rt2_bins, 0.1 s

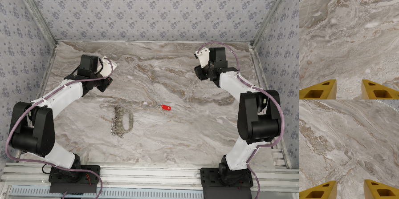R 464 -230 127, 69 15 -71, 40 -89 20, 27. L 402 207 131, 64 -18 -75, -55 -78 -29, 22. Camera -163 -17 925, 50 3 -87, 3 -100 -1

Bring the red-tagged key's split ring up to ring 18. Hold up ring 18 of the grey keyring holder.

0 125 137 133 125 136 143 184 118 120 132 137 137 110 195
